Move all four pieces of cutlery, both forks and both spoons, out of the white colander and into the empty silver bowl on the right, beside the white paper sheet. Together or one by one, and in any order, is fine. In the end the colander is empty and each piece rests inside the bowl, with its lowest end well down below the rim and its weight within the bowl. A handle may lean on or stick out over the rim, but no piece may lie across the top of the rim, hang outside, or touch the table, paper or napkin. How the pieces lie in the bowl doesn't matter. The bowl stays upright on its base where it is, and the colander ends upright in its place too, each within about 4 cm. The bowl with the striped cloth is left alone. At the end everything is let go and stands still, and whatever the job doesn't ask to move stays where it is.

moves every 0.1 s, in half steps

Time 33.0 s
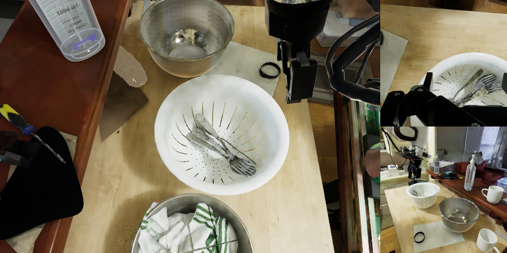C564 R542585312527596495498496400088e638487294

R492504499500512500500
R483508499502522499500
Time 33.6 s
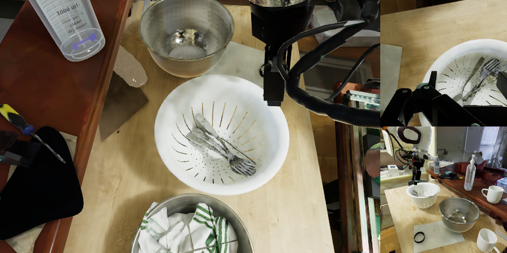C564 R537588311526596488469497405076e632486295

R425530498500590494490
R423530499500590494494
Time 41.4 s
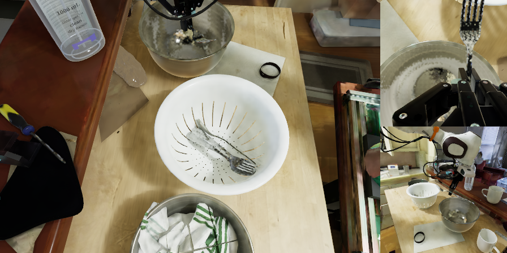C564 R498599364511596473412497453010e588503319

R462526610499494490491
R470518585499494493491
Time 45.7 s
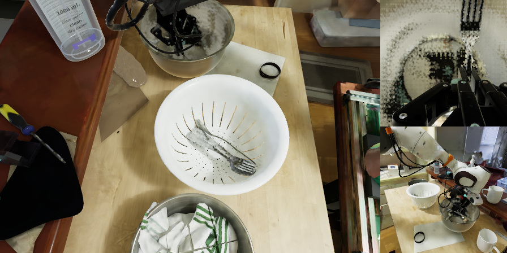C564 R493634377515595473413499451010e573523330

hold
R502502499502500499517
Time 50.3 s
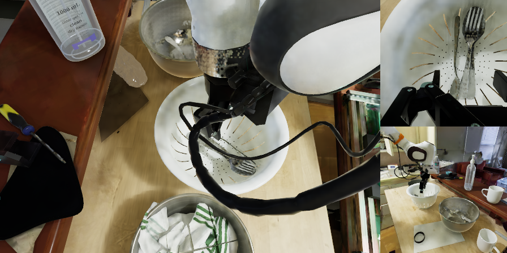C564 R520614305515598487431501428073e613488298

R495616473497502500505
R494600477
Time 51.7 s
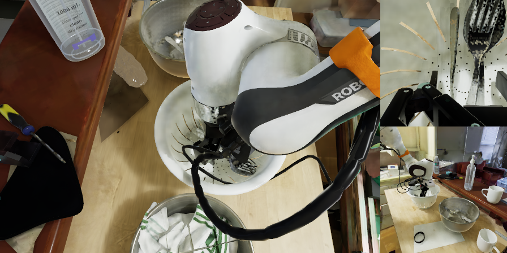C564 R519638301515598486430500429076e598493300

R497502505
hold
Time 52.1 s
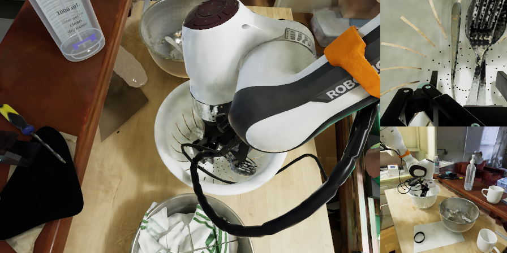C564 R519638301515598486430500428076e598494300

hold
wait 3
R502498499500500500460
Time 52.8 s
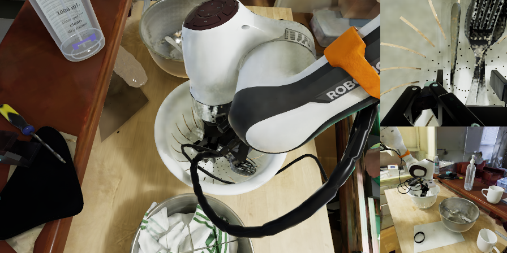C564 R519638301515598486430500428059e598494300

R502498499500500500460
R502498499500500500460
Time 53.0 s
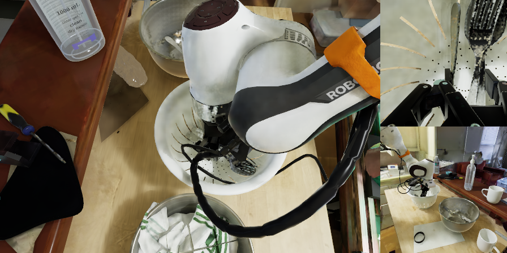C564 R519638301515598486430500428041e598494300

R502498499500500500460
R502498499500500500463
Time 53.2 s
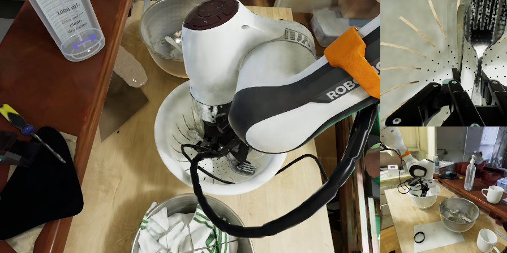C564 R519638301515598486430500428026e598494300

R502498499500500500472
R503500500500500500476
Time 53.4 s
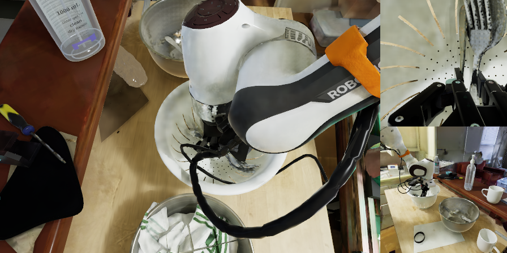C564 R518637301514598486430499428019e598494300

R506502500500500500479
R508506501500500497483
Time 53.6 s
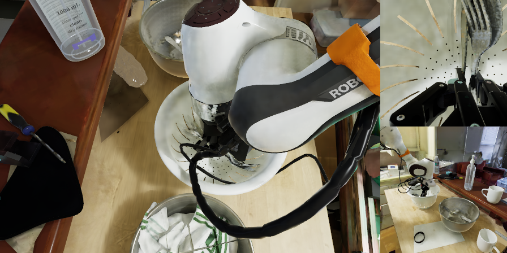C564 R518637301514598486430499428016e598494300

R508506501500500497484
R508506501500500497484
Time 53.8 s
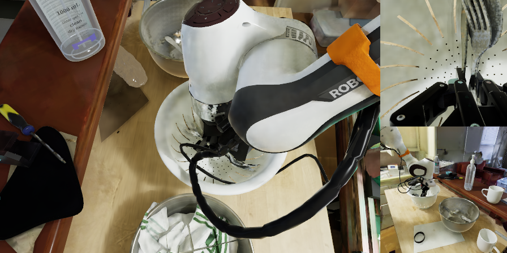C564 R518637301514598486430499428016e598494300

R508506501
R508506501
R508506501
R508506501
R508506501
R508506501
R508506501
R508506501
R508506501
R508506501
R508506501
R508506501
R508492501
R508476501
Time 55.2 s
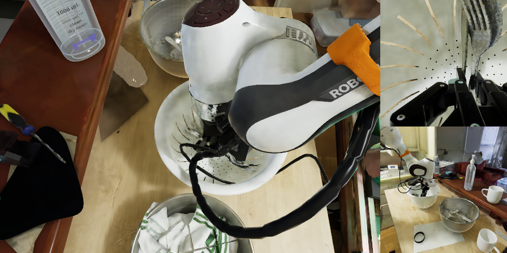C564 R518637301514598486430499428013e598493300

R508448501
R511424501500500497489
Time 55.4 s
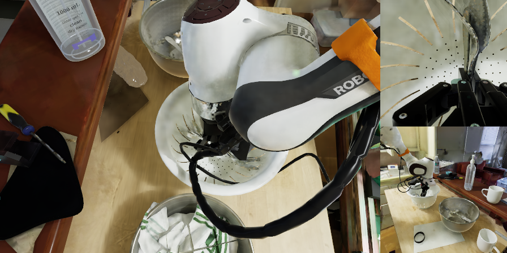C564 R518634301514598485431499428010e600493300

R508384501500500497490
R508352504502500499491
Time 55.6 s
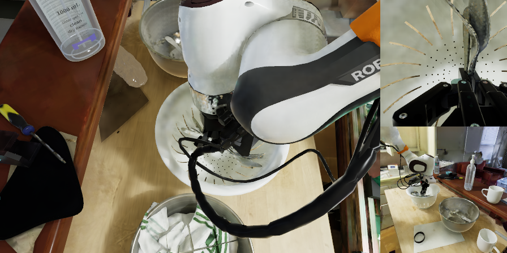C564 R518628300515598485431499428009e604491299

R506332508503502500491
R507324515
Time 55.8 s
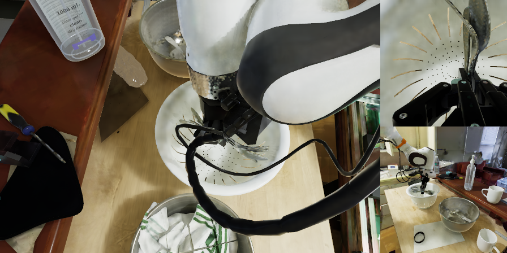C564 R518616300514598484432498427009e611489298

R503342550504510499491
R497364586504516499491
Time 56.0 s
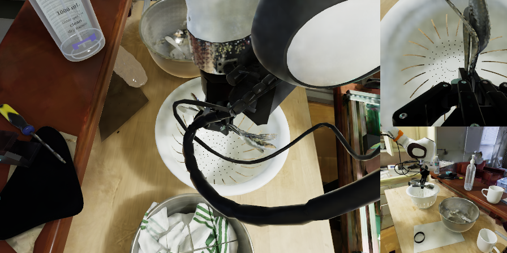C564 R517604302513598484431497428009e617488297

R487412637505524496491
R479454671505530496491
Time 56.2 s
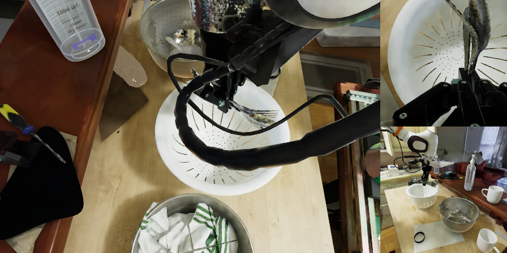C564 R516596311511598483426497432009e619487298

R472484688505532493491
R466502693504530492491
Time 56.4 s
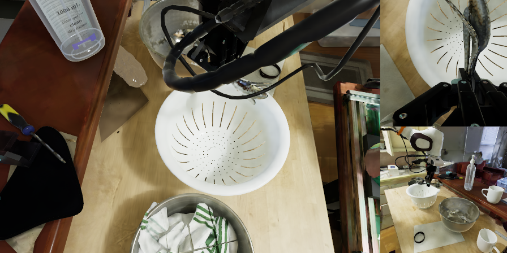C564 R515594325509598483421496439009e617488300

R460512692504528492491
R456518691502526493491
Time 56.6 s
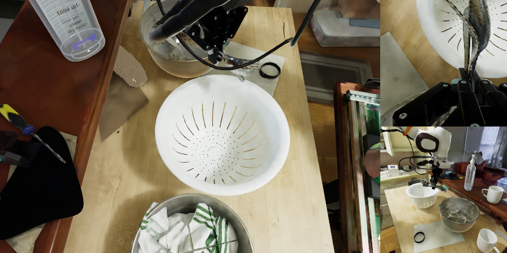C564 R512595338508598482416497446009e611489304

R458526689502516493491
R457534688501508492491
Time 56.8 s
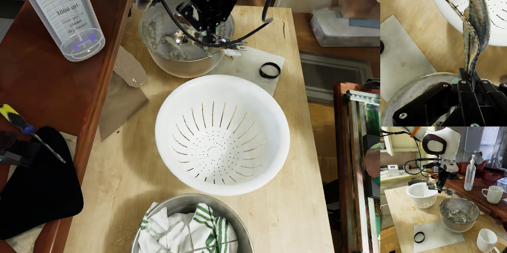C564 R510597352507598482413497450009e605492308

R459538672499502493491
R458542658499500493491
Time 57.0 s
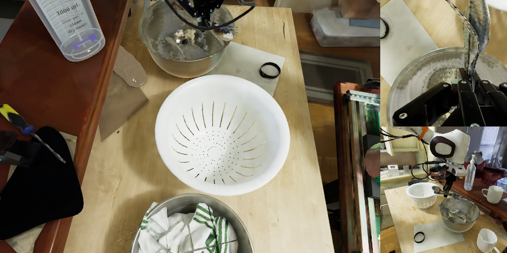C564 R508600365508598483413498451009e599495313

R464536625498500494491
R469528597
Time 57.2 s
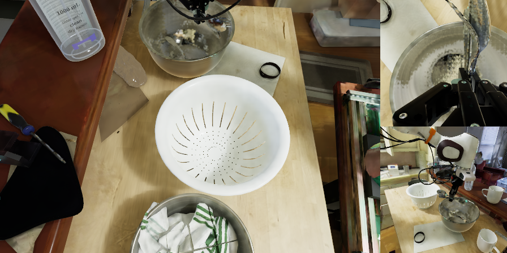C564 R506603374508598483413499451009e593499317

R478514561
R486504536
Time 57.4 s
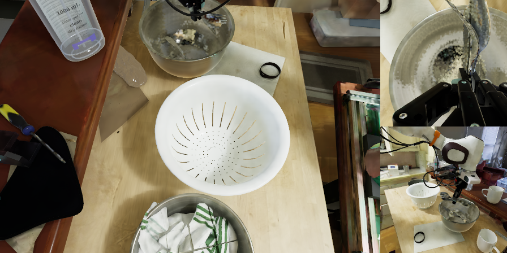C564 R504604378509598483413499451009e590502320

R493496519
R498494510
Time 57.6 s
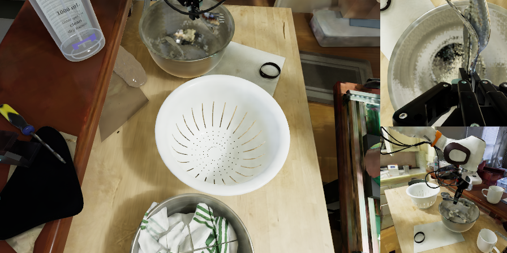C564 R503604379509598483413499450009e589503320

R502494509
R502498509
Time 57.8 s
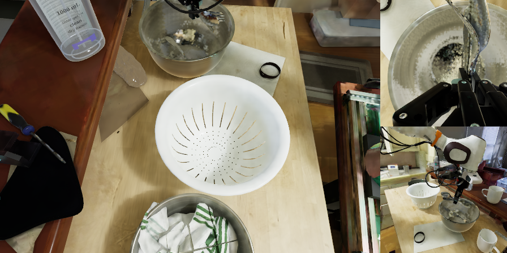C564 R503604379509598482413499450009e589503321

R502500509
R501502507
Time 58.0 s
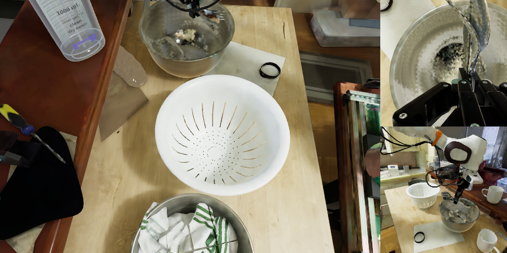C564 R503604379510598482413500451009e589503321

R501502504
hold
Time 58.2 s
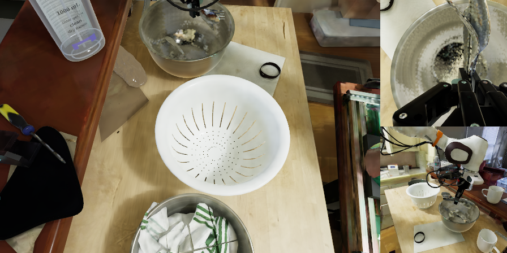C564 R504604380510598482413500451009e588504321

hold
hold
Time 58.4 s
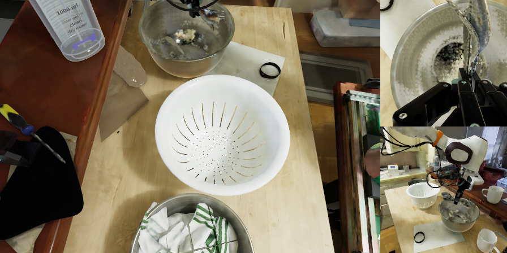C564 R503604380510598482413500451009e588504321

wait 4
R502520499
R502540499
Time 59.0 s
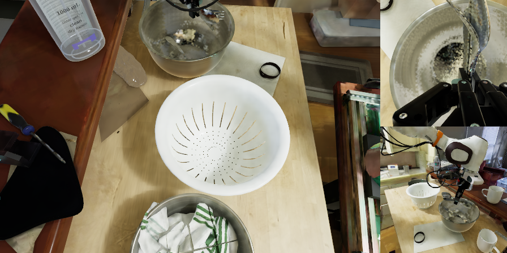C564 R503604380510598481413500451009e588504322

R502574499
R500604500
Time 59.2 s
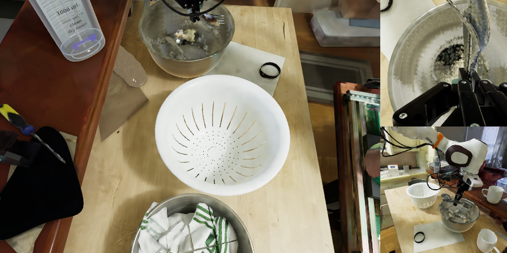C564 R504609379511597481413500450009e587505322

R496624501
R496632501
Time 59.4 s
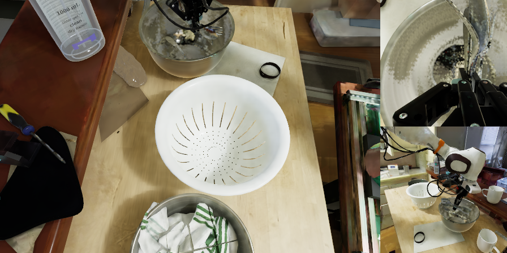C564 R504617379512597481413501451009e585507323

R496616501
R497598503
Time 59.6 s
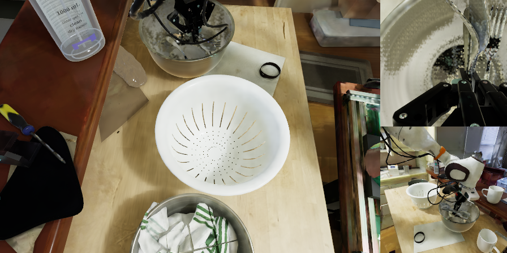C564 R504627379512597480413501450009e582510325

R497578503504500505491
R497564503504500505491
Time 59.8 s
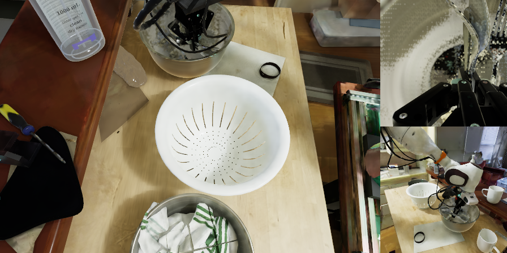C564 R504632379512597480413501450009e580512326

R497554503504500505491
R497550503504500505491
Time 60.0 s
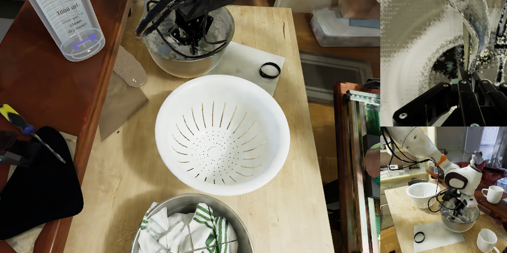C564 R504636379512597481413501450009e579514326

R497534503504500505491
R497522503504500505491
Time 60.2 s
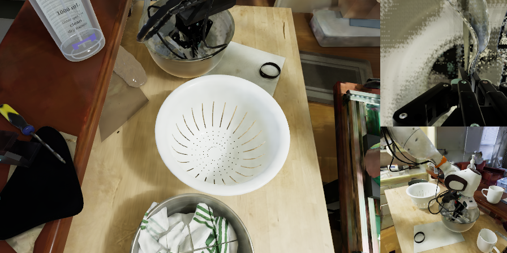C564 R504638379512597481413501450009e578514327

R497512503
R497506503
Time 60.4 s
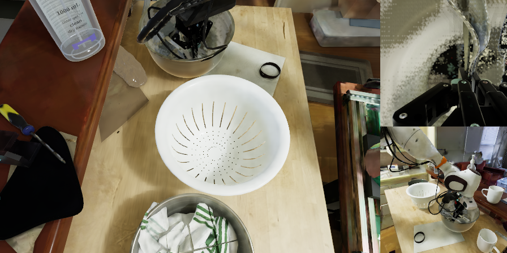C564 R504639379512597481413501450009e578515327

R498506501
R498506501
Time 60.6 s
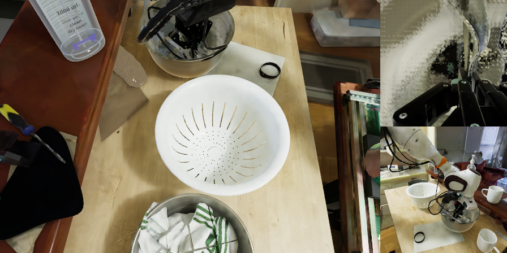C564 R503639380512598481413501450009e578515327

R500506500
R502504499
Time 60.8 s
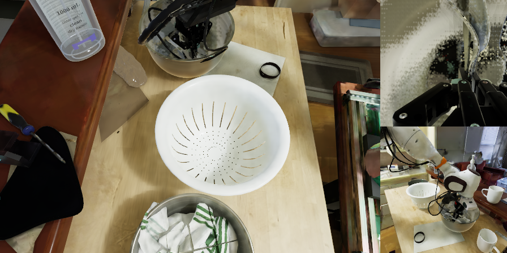C564 R503640380511598482413500451009e578515327

hold
R502496496
